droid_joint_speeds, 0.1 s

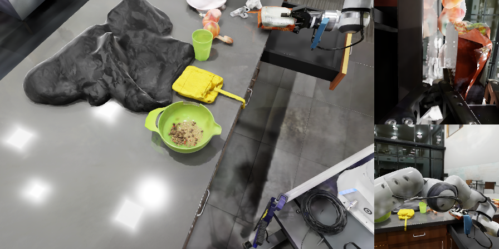R joints -40 63 7 -70 84 99 -44, 744 -227 56, 64 77 -9, 5 8 100, 34. Camera 55 621 763, 46 -23 -86, -46 -89 -1

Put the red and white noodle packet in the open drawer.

[0.00, 0.00, 0.01, 0.00, -0.01, 0.01, 0.01, 1.00]
